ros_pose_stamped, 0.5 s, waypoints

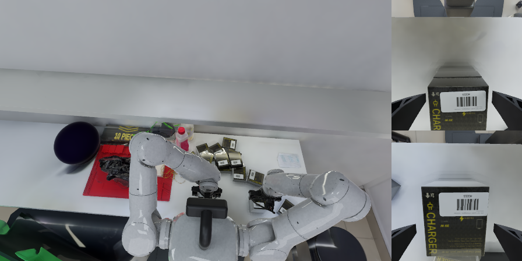R 240 -300 116, 0 0 -100, -1 100 0, 90. L 232 -10 116, 0 1 -100, -1 100 1, 88. Camera -94 30 1226, 55 3 -84, 8 -100 1
right_pose: {position: {x: 0.2399, y: -0.3003, z: 0.1165}, orientation: {x: 0.007, y: -1.000, z: -0.001, w: 0.002}}
right_gripper: {position: 0.0895}
left_pose: {position: {x: 0.2324, y: -0.0104, z: 0.1162}, orientation: {x: -0.004, y: 1.000, z: 0.003, w: 0.002}}
left_gripper: {position: 0.0883}

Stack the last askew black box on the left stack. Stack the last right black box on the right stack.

right_pose: {position: {x: 0.2404, y: -0.3096, z: 0.1297}, orientation: {x: -0.015, y: -1.000, z: 0.000, w: 0.001}}
left_pose: {position: {x: 0.2339, y: -0.0116, z: 0.1296}, orientation: {x: -0.008, y: 1.000, z: 0.002, w: 0.001}}
left_gripper: {position: 0.0898}
